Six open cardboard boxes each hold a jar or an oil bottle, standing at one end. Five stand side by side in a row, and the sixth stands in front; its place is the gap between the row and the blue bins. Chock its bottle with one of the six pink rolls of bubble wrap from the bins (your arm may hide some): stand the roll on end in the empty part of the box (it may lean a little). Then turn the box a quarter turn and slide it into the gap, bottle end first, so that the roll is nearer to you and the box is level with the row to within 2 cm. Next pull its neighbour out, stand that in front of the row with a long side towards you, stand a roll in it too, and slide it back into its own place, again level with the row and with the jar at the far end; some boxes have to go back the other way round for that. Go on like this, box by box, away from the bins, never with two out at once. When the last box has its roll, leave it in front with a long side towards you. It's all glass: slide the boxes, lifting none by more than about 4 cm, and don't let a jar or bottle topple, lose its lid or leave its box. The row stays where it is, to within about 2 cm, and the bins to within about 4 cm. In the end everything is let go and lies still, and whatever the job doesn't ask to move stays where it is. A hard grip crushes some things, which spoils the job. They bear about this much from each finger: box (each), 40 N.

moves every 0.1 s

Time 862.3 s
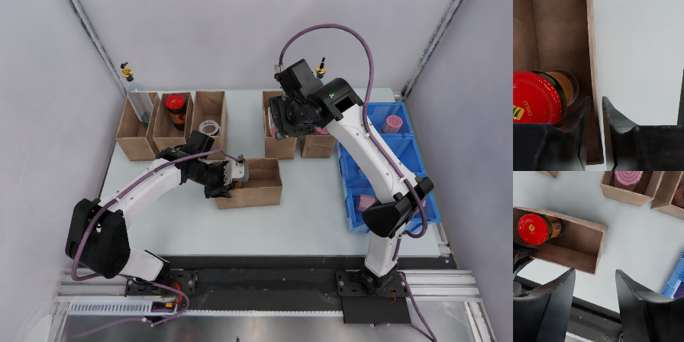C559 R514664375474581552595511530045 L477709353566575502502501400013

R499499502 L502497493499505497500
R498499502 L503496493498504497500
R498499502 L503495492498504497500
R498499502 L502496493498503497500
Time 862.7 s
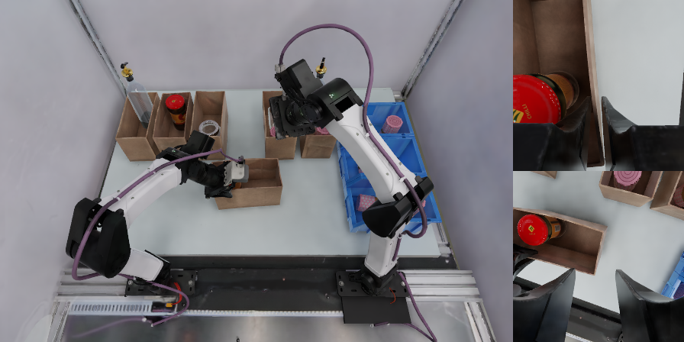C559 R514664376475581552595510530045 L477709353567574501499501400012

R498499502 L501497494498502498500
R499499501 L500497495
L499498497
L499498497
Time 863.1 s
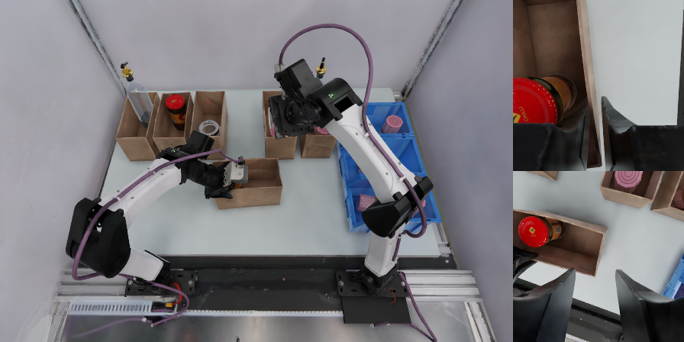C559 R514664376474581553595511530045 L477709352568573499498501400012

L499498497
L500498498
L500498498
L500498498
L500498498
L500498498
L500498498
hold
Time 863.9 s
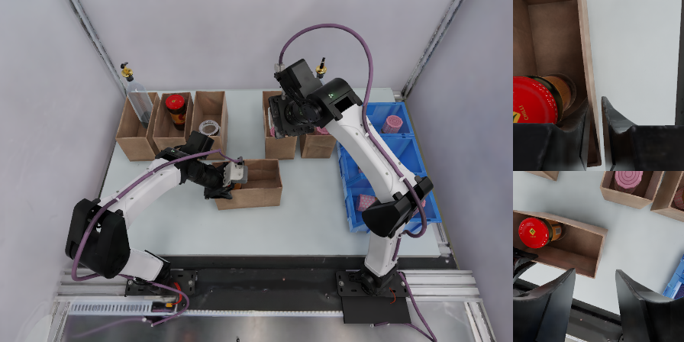C559 R514664376474581553595511530045 L477709351568573499498500400012

hold
hold
hold
R508500500501507501500 L500497502
R517500500502513502500 L500494502501500499500
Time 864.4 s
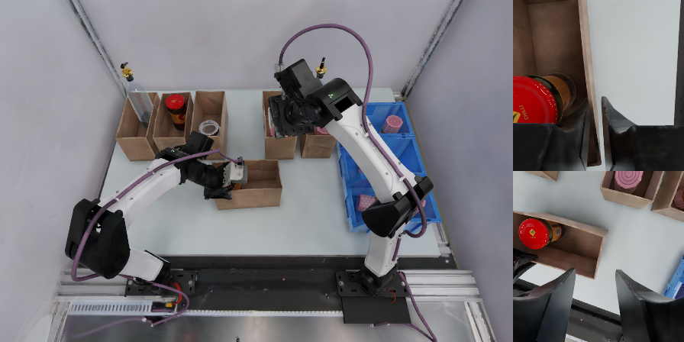C559 R514665376475581553595511529045 L477708351568573498498500400012

R538506494502525502500 L500483504505500497500
R558509489502535502500 L501472506510500495500
R580515483502546501506 L501457507516500492500
R596520481502554500506 L502447509521500490500
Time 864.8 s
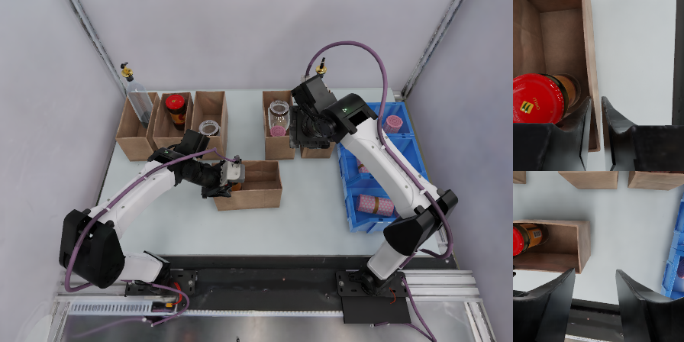C559 R530670370491582556599511500048 L477701350571570503498507400012

R603528479501558498509 L502447508521500490500
R604533477500559497505 L501452508521501491500
R602536477499559496508 L493465507515501494500
R602537475498558496505 L486474506511502496500
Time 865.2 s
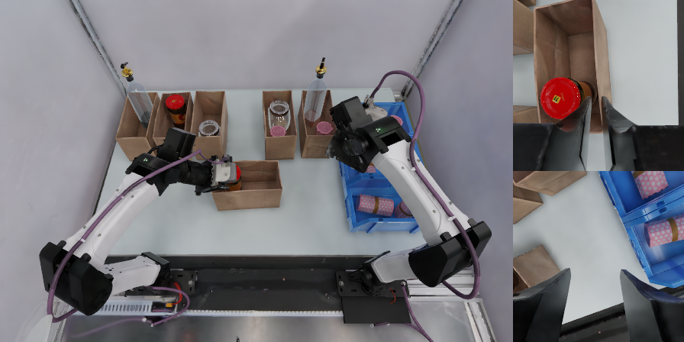C559 R559680364523583552584510447057 L476687349578562513499522403012

R603537473498558495507 L477481508509502498500
R603537470497557495500 L473485508508502499500
R602537468497556494507 L474489509507502500500
R600536468497554494505 L477491510507501500500
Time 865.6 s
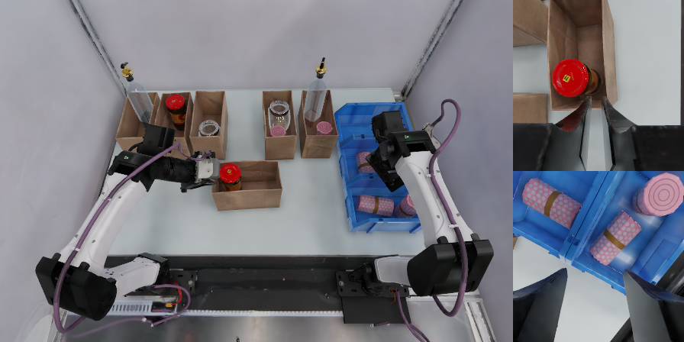C559 R590691356548583527541506409064 L467682350578560517501525403012

R589532470496548494506 L486495510506501500500
R578528472496542495500 L494498511506501500500
R556523477494530496500 L499499510506502501500
R540521479493522498500 L500498511506501501500
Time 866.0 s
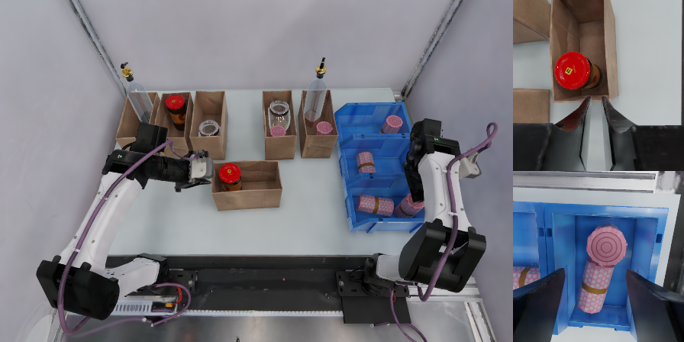C559 R613698350556583504501504400068 L465681350579559517501526403012

R522515484493512498500 L500499511506501501500
R512510487494507498500 L500498511506501501500
R507508488494504498500 L500498511505501501500
R506507487494504498500 L500498511505501501500
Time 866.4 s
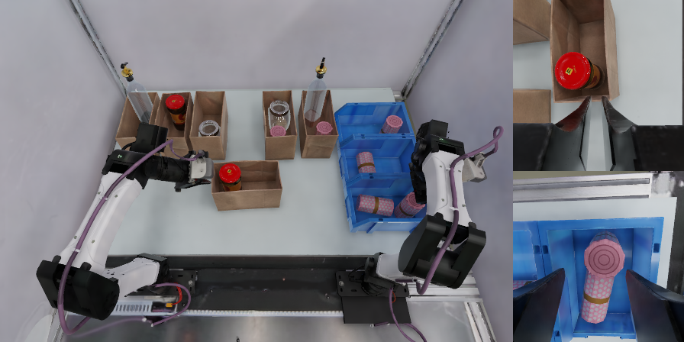C559 R616699350556583502496505400068 L465681350579559517501527404012

R505508487493503498500 L500499511505500501500
R505508487493503498500 L500500510504500500500
R505506488494503499500 L500501508503500500500
R503504490495502499500 L499501507
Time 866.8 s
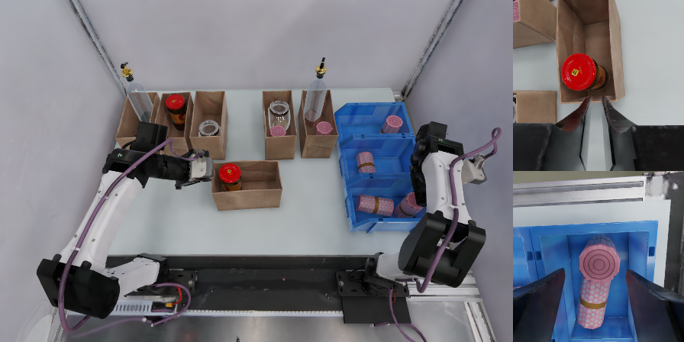C559 R617701348558582498494502400068 L465681352579559518500530405012

R501502493497501500500 L499502504
R499501495 L499501502
R498501497
R498500498
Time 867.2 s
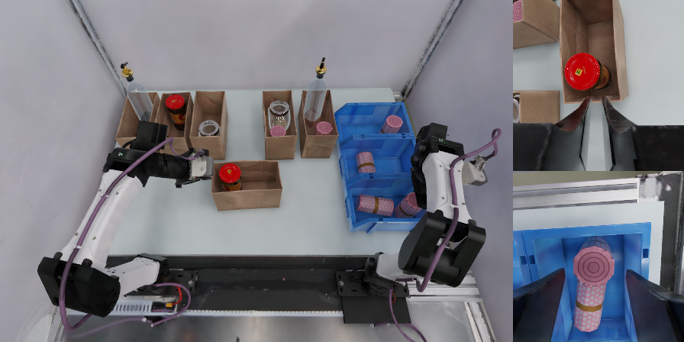C559 R617701346558581495493500400068 L465681353579558519500531405012

hold
L499501499
L499501499
hold
L500501498
L500501498
L500501498
R501503504502500500500 L500501498
R502506507503500499500 L500501498
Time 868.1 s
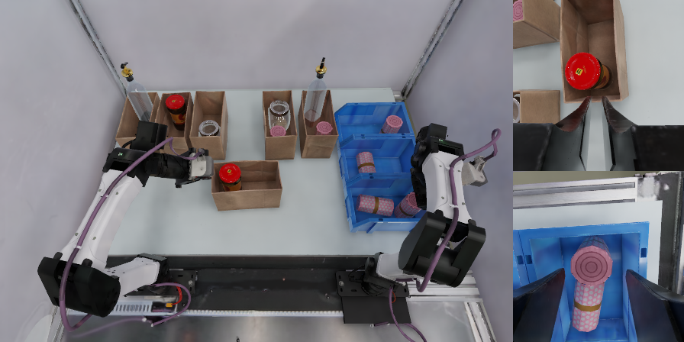C559 R617702346558582495493498400068 L465681353579558519500531405012

R502515510504500499507 L500501498
R502522513505499498507 L500501498
R501527513504499498509 L500501498
R501529513504499499505 L500501498
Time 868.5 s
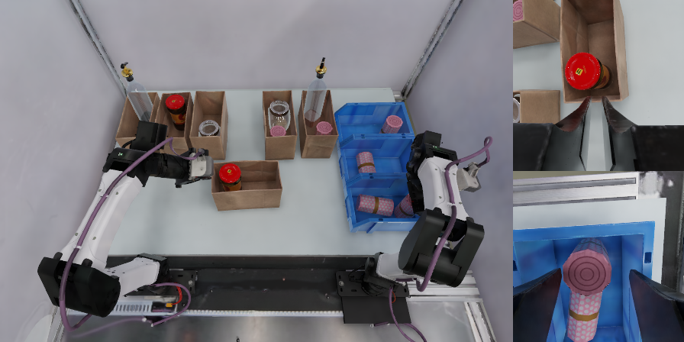C559 R617709345557582494493498400077 L465681353579558519500531405012

R501523512503499499505 L500501499
R500519510 L500501499
R500511510502499499500 L500502499
R500505509 L500502499
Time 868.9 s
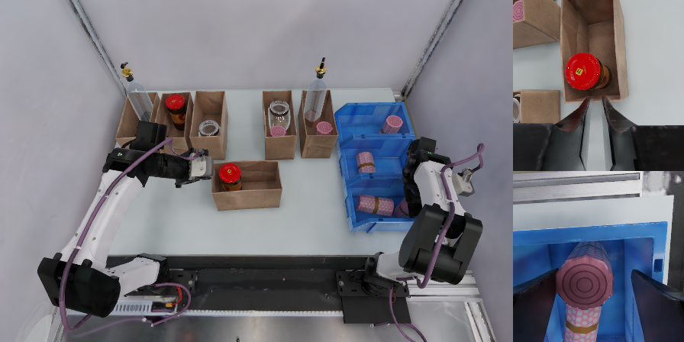C559 R617715345557582494493497400080 L465681353579558519500531405012

R500501509 L500502499
R499501508 L500502499
R499501508502499499464
R499501508502499499464
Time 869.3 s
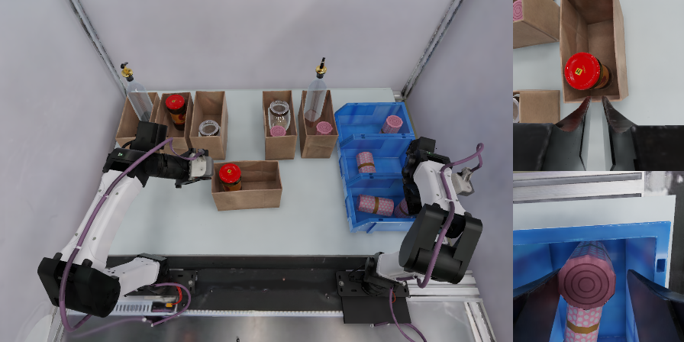C559 R617715346558582494493498400063 L465681353579558519500531405012

R500500506501500500474
R500500503500500500490
R499492501500500501490
R499485499499500501490
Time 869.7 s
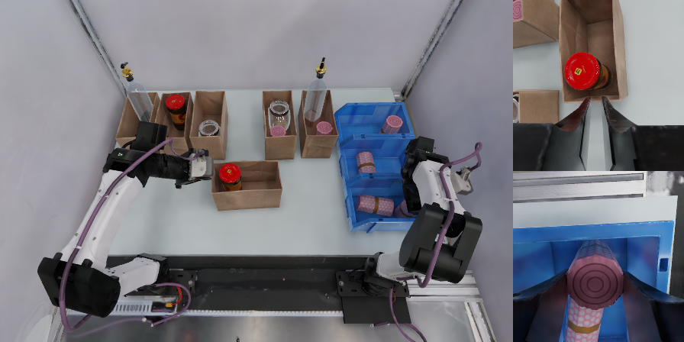C559 R616715346558581495494498400055 L465681353579559519500531405012

R498467497498501502490
R498450495
R497432495498500501490
R495425490
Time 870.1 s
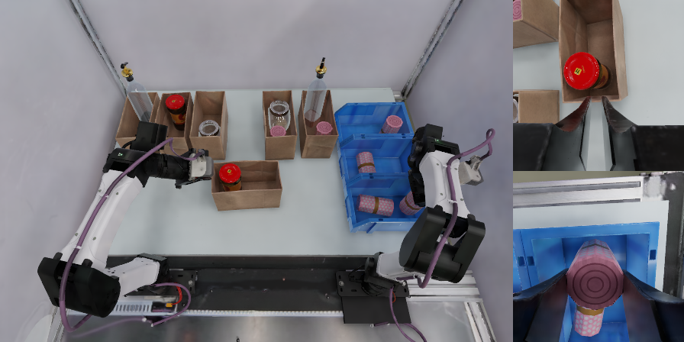C559 R617701348558581495494499400055 L465681353579559519500531405012

R484429489497496502490
R474437491497492502490
R453455495496483502490
R440466499497477501490
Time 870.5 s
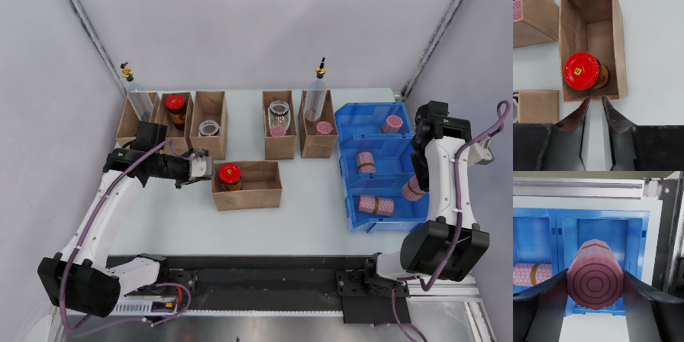C559 R609683351559581504506501400055 L465681353579559519500531405012

R425474505499471501490
R418476508502468500490
R414473511505465500490
R413473513506465500490
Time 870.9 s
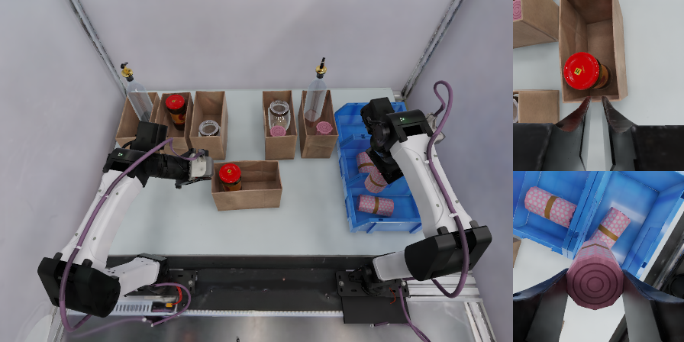C559 R580678356551581527544502410055 L465681353579559519500531405012

R414474514505464500490
R414477517504464499490
R414478517504463499490
R413477518504462499490
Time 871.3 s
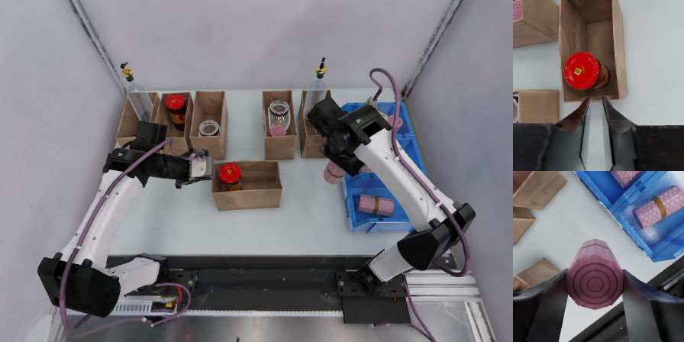C559 R550673361535580548576505435055 L465681353579559519500531405012

R412476519505460499490
R409476521506459500490
R408482520505458500490
R407487519504458501490
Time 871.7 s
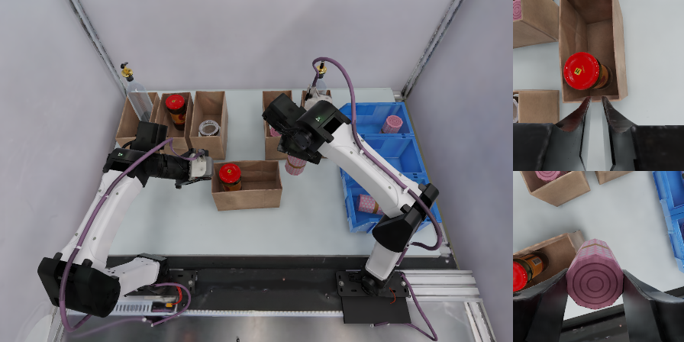C559 R521670366515578561595506469055 L465681353579559519500531405012

R417494516503462501490
R426498513503467501490
R447499508502475501490
R463497506501482502490
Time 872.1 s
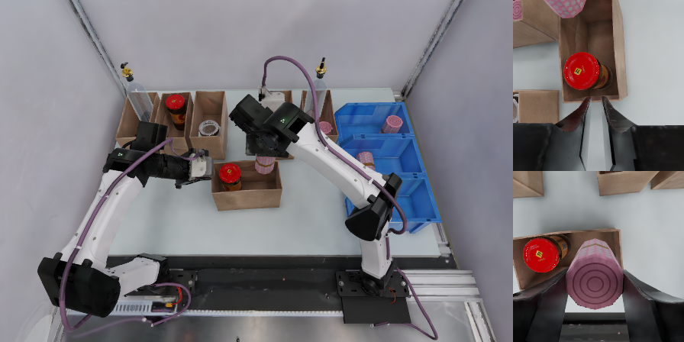C559 R501674370499579562600502498055 L465681353579559519500531405012

R479492504501489503490
R488488503502493504490
R492486502502495505490
R493486501502496505490
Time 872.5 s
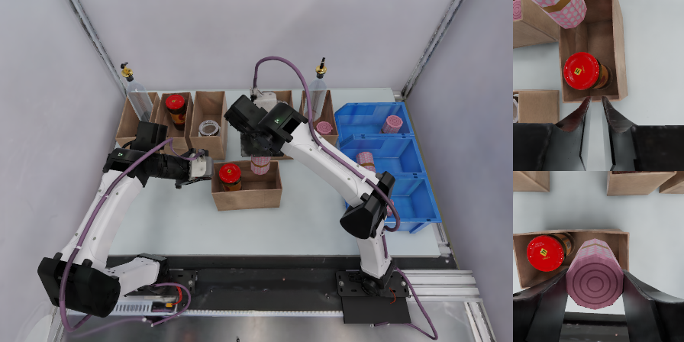C559 R499675370497579561600501503055 L465681353579559519500531405012

R493486501502496505490
R494486501502497505490
R494487501502497504490
R496490501502498503490
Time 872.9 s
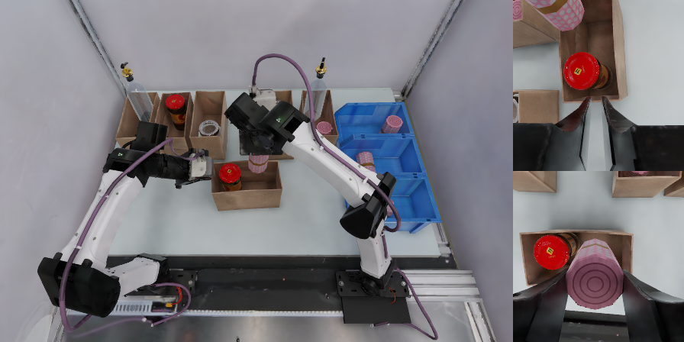C559 R497673371493578562600504505055 L465681353579559519500531405012

R498494500
R500498500
hold
hold
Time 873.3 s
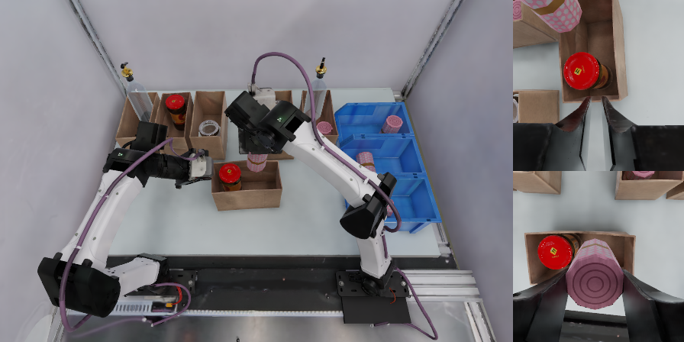C559 R497672371492578562600505506055 L465681353579559519500531405012

R502499499
R502499499
hold
R502499499
R502499499
R502499499
R502499499
R501491500503501503490
R500483500505502507490
R499483501505503507490
R497486501505503505490
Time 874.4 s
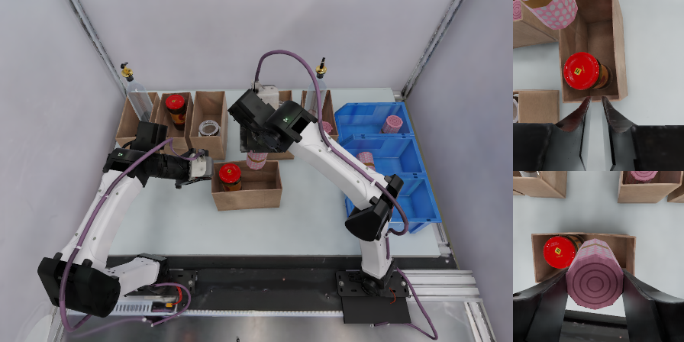C559 R497668370489575565599509506055 L465681353579559519500531405012

R493507504502504501490
R490524506501504498490
R488551509499503495490
R487573511497503492490
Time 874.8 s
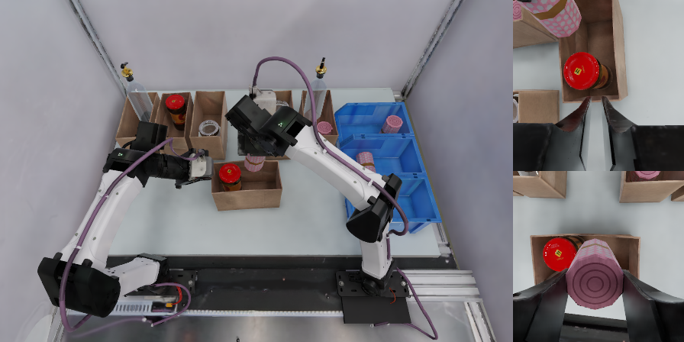C559 R496676370492576564600507505055 L465681353579559519500531405012

R489578511498502495490
R488571512
R491566510502502501490
R494556508503502501490
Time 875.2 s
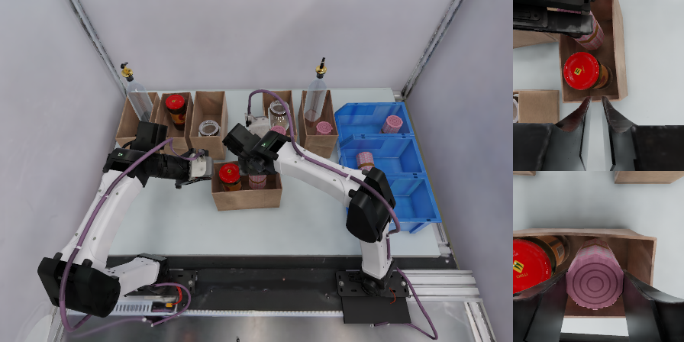C559 R496701370498580559600499505055 L465681353579559519500531405012

R495541507503502502490
R497532505503502501490
R499523504502502501490
R501520502501502499490
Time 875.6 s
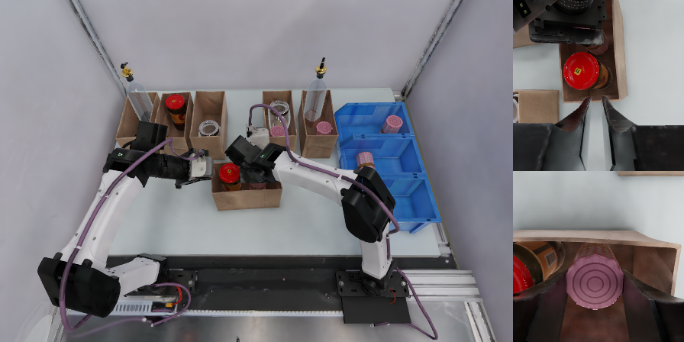C559 R496711370497580560600500505055 L465681353579559519500531405012

R502514502
R502509501
R503508501500502498514
R504508500500502497508
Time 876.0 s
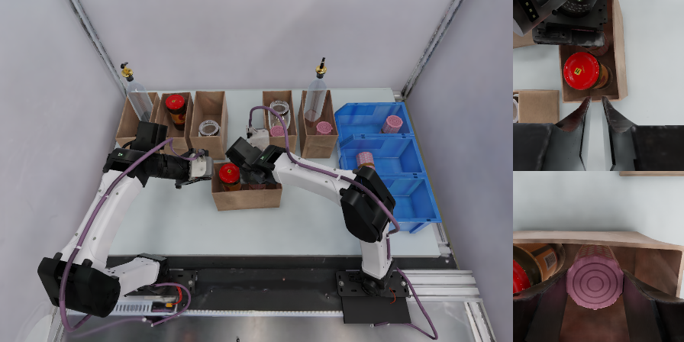C559 R496712371497580560600500505060 L465681353579559519500531405012

R505503499499502497507
R506499498499502496500
R506487498499501496500
R505475498499500496500
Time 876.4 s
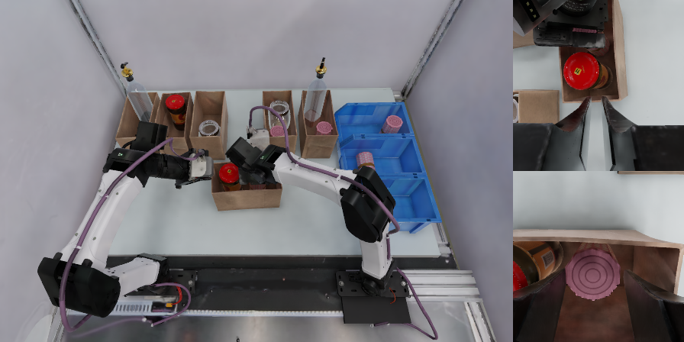C559 R496711370498580560600499505063 L465681353579559519500531405012

R499459501501494499500
R494450502503487501500
R488448503507475503495
R481447505510465506495
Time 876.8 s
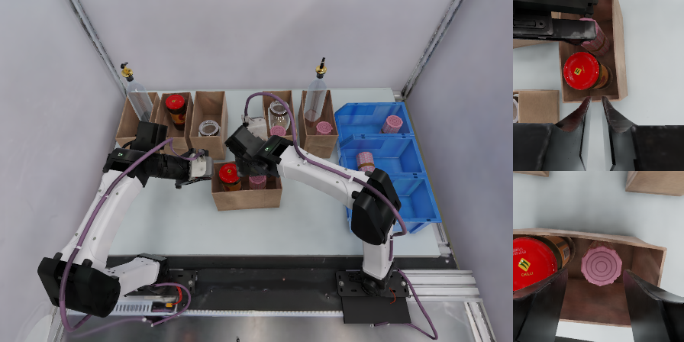C559 R493698371487577562598502518061 L465681353579559519500531405012

R477454507513455509485
R473462509516447510488
R477481509517444509482
R476491508517442508490
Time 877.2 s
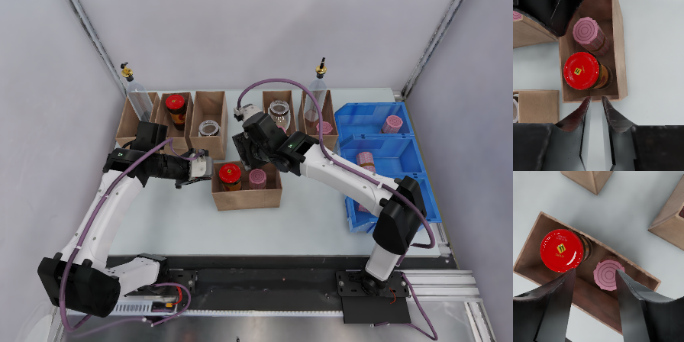C559 R489686372453566558581507559042 L465681353579559519500531405012

R474501505518440509487
R474505503518440510493
R476511501518441511491
R478516501517442512495
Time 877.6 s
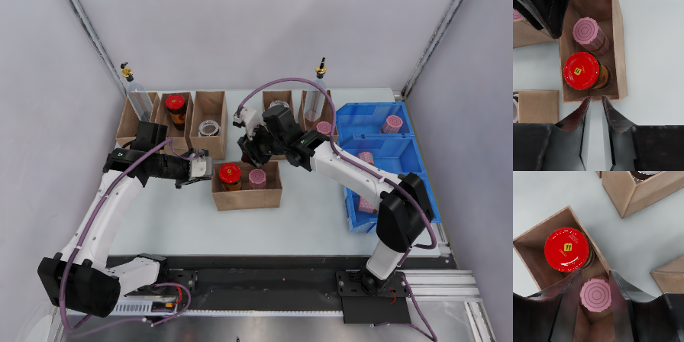C559 R486687375424555535542501591030 L465681353579559519500531405012

R480523503513449510494
R484533503509456507500
R488530503505468504500
R490517505504478504500
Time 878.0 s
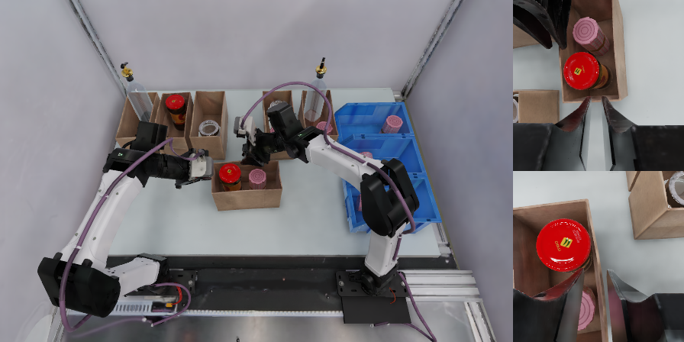C559 R483697377414550509507494600026 L465681353579559519500531405012

R492505504502486504500
R495502502500491503500
R497505501498494502500
R499508501496495501500
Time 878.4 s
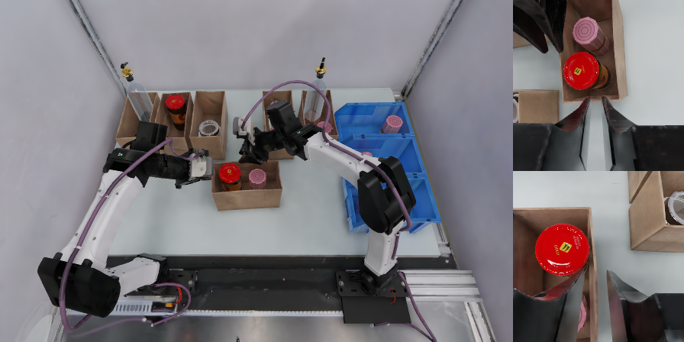C559 R482695377412547505500489599026 L465681353579559519500531405012

R499509501496496501500
R499509501495496501500
R500509501496498500500
R500506500497498500500
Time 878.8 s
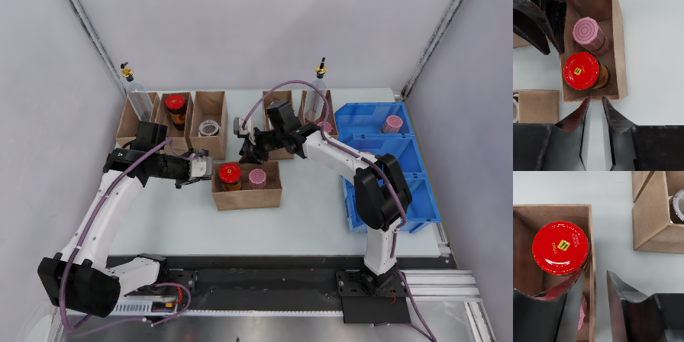C559 R482698378412547502498492600026 L465681353579559519500531405012

R499501498
R499498499
hold
hold
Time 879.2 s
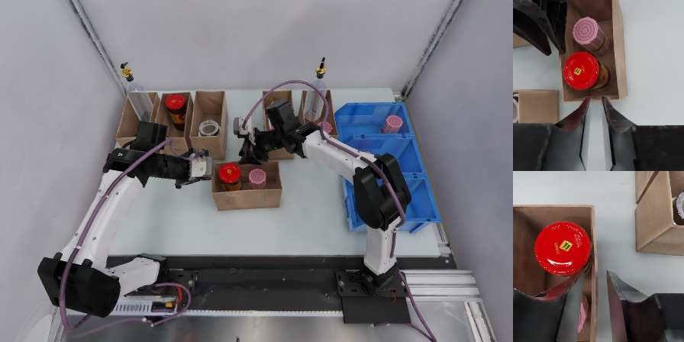C559 R482697377411546500497493600026 L465681353579559519500531405012

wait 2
R501509501498501498500
R501517502497500498500
R501530502495500496500
R501540502493501495500
R501531501494501496494
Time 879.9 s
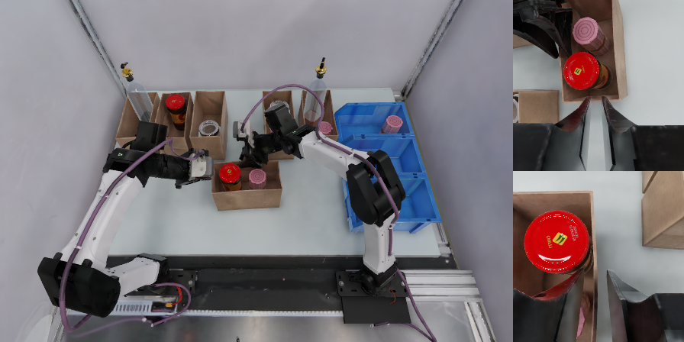C559 R482705378413549498497498600026 L465681353579559519500531405012

R501518500497501497494
R501506500499501499491
R501502499500501500495
R501502499500500500492
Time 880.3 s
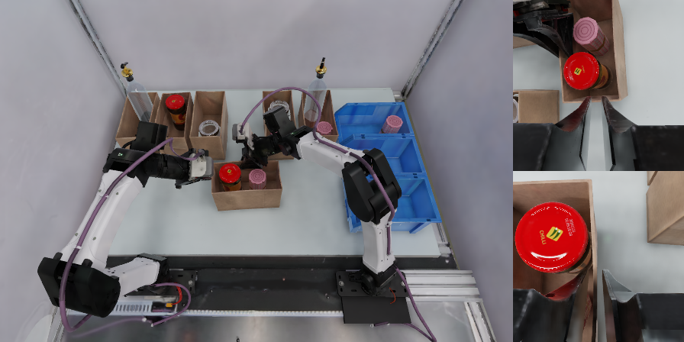C559 R482708378414550497497500600016 L465681353579559519500531405012

R501502499500500500495
R501502500500501500493
R501502499
R501502499500501499489
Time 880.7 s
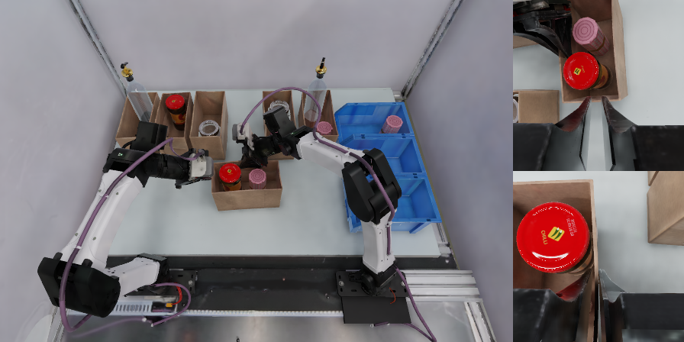C559 R482708377413550496496501600006 L465681353579559519500531405012

R502502500500501499492
R501498503
R501495504501503499500
R499490508501508500500
R497484512502514501500
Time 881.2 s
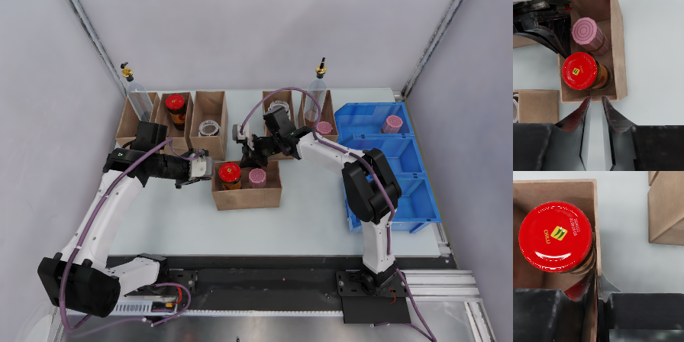C559 R482708378413550497497501600003 L465681353579559519500531405012

R495480516503523503498
R494475520504531504498
R494475519504539505498
R493475519504544506498
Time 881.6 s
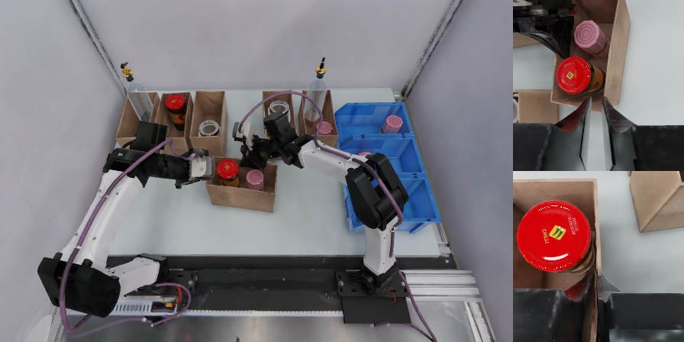C559 R482708379416551516521503598003 L465681353579559519500531405012

R497477518505548506498
R502479518506551505498
R510481515506552504498
R518482512505553504498
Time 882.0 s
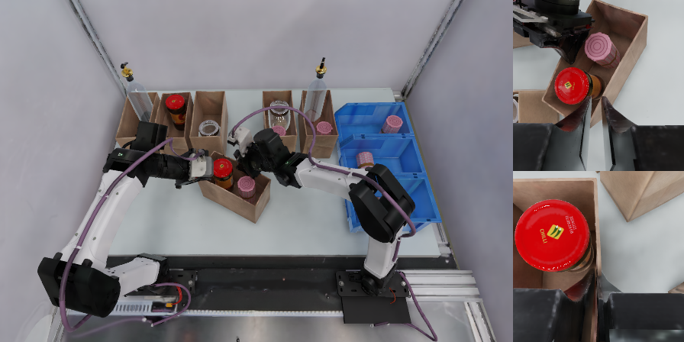C559 R480708376428552546554500584003 L465681353579559519500531405012

R527484509505554503498
R534486505504555503498
R540486502504555502498
R543486500504554502498
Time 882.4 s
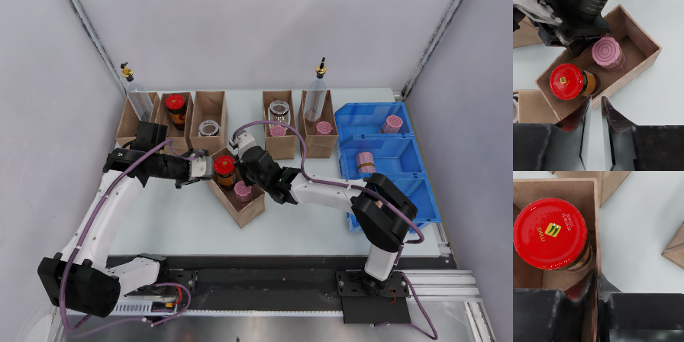C559 R484708375454552572584498555003 L465681353579559519500531405012

R545486499504551502498
R546485500505548501498
R543485503505542501498
R537484504504537500498
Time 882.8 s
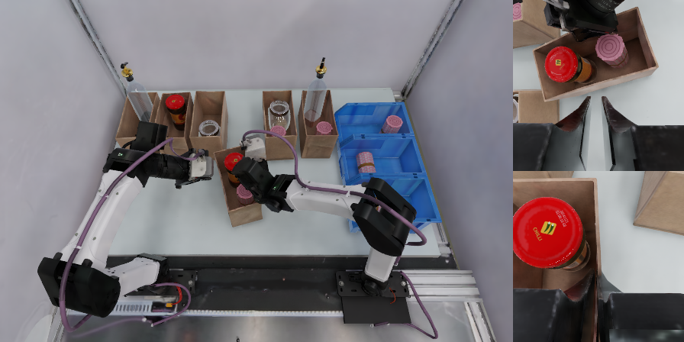C559 R492708373482551584598498521003 L465681353579559519500531405012

R527484506505528500498
R517484507505521501498
R511484508506515501498
R508484508507511500498
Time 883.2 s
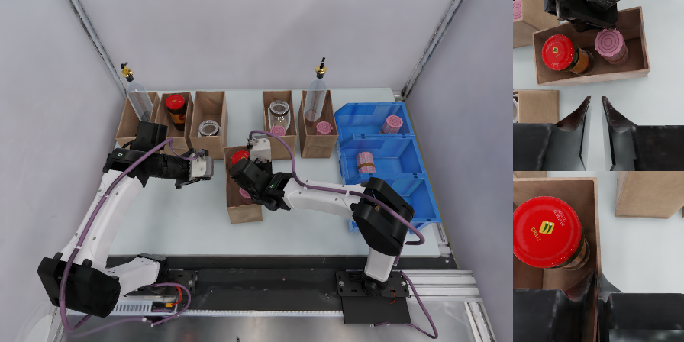C559 R496708372494553585600499508003 L465681353579559519500531405012

R506484508507509500498
R505484508507509500498
R505484508507508500498
R504484508507506500498
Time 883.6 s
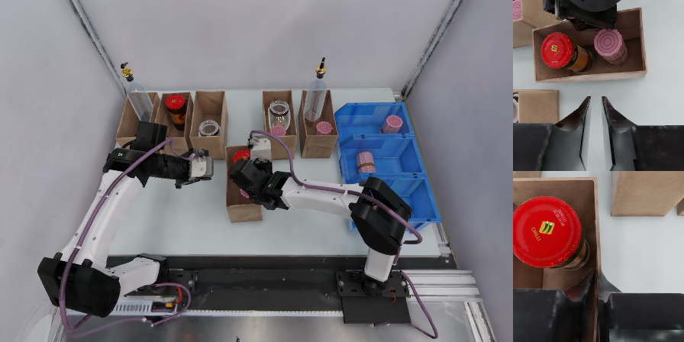C559 R497708373498552585600498504003 L465681353579559519500531405012

R503484507507505500498
R502485507507504500498
R501486507506503501498
R498487506505502502498
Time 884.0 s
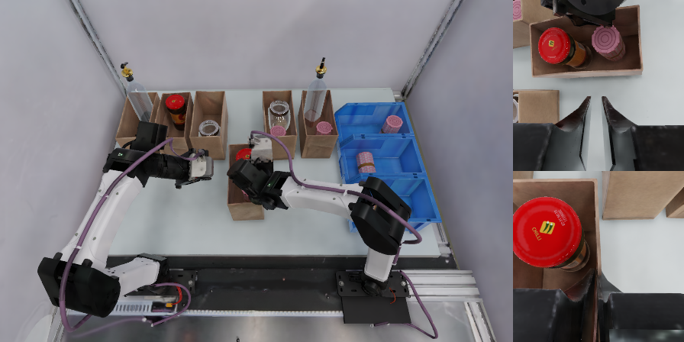C559 R499707373503550587600495500003 L465681353579559519500531405012

R495489504504500503498
R494490503503499504498
R492492502502499505498
R492493502501499505498
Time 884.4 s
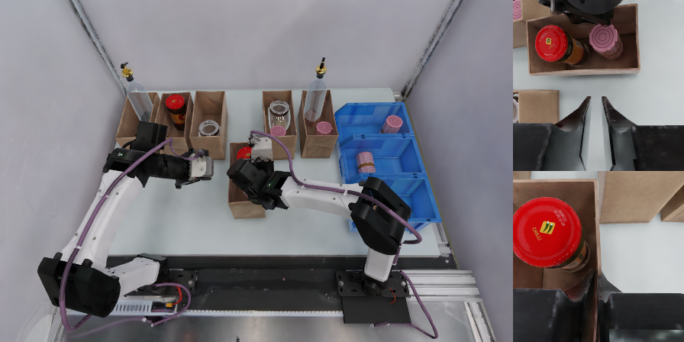C559 R500706374504548588600493499003 L465681353579559519500531405012

R492493501501499505498
R493494501501499505498
R494496500500499504498
R496498499
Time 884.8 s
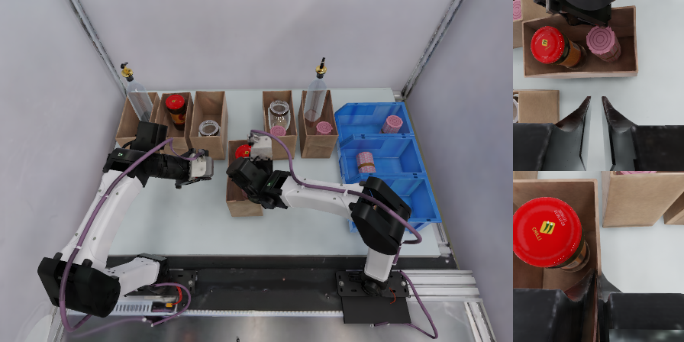C559 R498704375503547588600496499003 L465681353579559519500531405012

R498499499
R498499498
R498499498
R498500498
R498500499
R499499499
